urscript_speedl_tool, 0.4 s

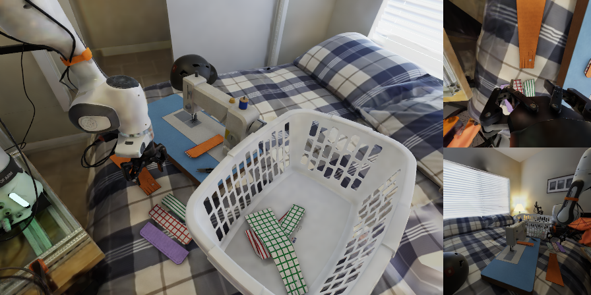R -228 620 489, 0 100 -4, 72 2 69, 78. Camera 732, 1 70 71, 100 -2 0

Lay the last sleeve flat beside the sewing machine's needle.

speedl(in_tool([0.033, -0.013, 0.076, 0.03, -0.01, -0.02]), a=5)
rq_move(19)
